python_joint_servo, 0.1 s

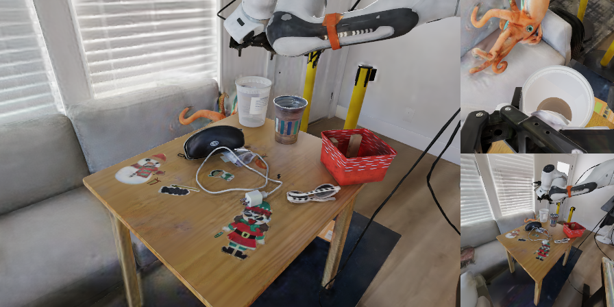R joints -27 27 30 -74 -57 117 -100, 781 -201 227, 38 -60 -70, -88 -48 -7, 88. Camera 328 586 445, 48 -70 -52, -82 -57 1
arm.servo_j([-0.472, 0.475, 0.517, -1.289, -0.994, 2.041, -1.749])
arm.gripper.move(0.088)

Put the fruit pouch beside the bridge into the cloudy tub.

arm.servo_j([-0.462, 0.492, 0.512, -1.259, -0.982, 2.031, -1.768])
